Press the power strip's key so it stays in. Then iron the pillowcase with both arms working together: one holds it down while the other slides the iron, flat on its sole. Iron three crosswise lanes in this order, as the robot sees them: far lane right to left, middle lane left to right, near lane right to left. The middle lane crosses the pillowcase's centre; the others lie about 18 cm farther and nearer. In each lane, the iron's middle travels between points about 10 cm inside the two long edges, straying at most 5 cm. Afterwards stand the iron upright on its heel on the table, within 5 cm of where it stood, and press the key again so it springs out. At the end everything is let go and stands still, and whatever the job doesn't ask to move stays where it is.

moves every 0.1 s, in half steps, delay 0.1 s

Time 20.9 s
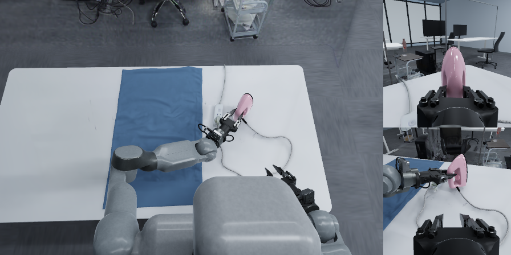C568 R588779324465557574591503541029e620707178 L568792395557522579581499442034e448736310

R369562497498466499480 L440394512471486508490
R370560499498464499495 L420416516465484511490
R370560499498464499500 L396446519458480517490
R375560499499466497500 L384464522454478519490e463464506
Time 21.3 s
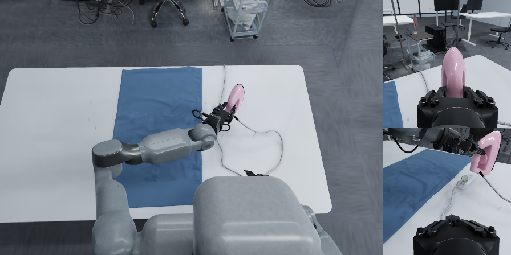C568 R563792324450558564580502560000e630715191 L553779397545548576588494452034e436728312

R372558500501466498500 L376472527453478521490e476462512
R374556501500466500500 L375476531453476521490
R376558502500466500500 L372492536458476521490
R377556505501468498500e439610554 L371508538461478519490
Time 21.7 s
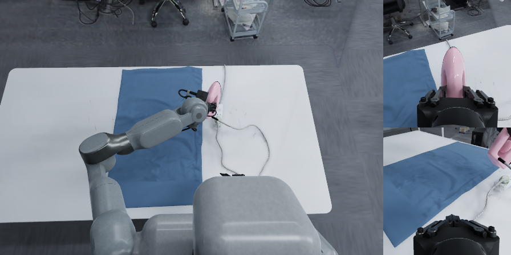C568 R538804323438560550564502577000e632730207 L528778399524579557595494468034e431719315

R389548507501472498500e394616514 L381538532468482515490e482388536
R398534511500480504500 L379550535478486516490
R430536514500488504500 L396558528485488512490
R455544509498494504500e418550494 L415554522488490510490
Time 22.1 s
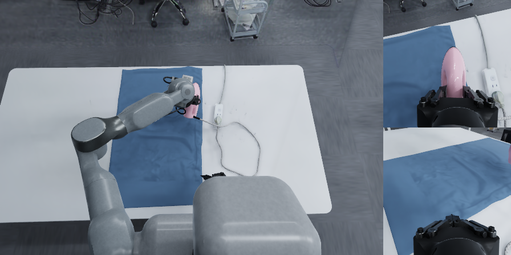C568 R518815322430561537547501588000e617749212 L507787403511591539598498479034e429703320

R479542505e436532485 L447540529495494506490
R491536504 L469532536497496505490e533468519
R500526504 L491528554504498502490e546482521
R501520503e457512483 L499526573511498501490
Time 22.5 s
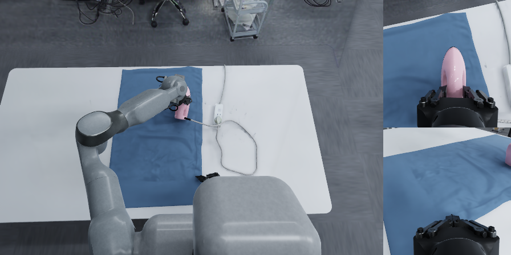C568 R514822323429560535545502589000e606755210 L498797407507594535598500482034e433698323

R502512501e447512476 L499532573513496500490
R502510501 L499536564514496498490
R504510497 L494532551512498499490e535510506
R506510496e463506484 L491528540511498501490e530504506
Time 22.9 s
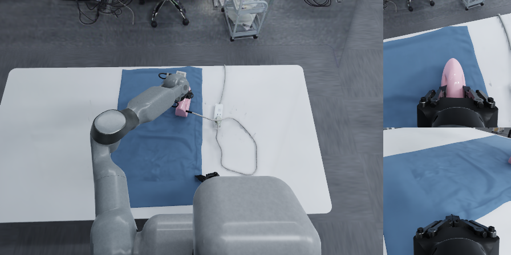C568 R513822324428560536546502589000e599757208 L501803420508590543598499483033e442700325

R506510496e456506480 L488518532508498502490
R504510497 L488514528506498501490
R504510497 L489508517
R504508496 L490508506
